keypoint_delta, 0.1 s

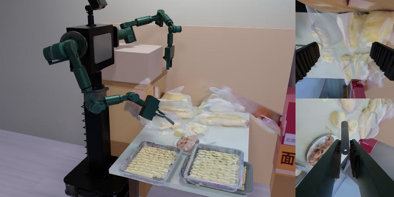R 101 761 1744, 74 60 32, 39 -76 52, 13. L 174 514 2163, -1 100 -1, 31 1 95, 80. Camera 967, 0 34 94, 100 0 0

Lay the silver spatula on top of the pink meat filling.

R509495483501494504499513477 L500500500500500500500500500
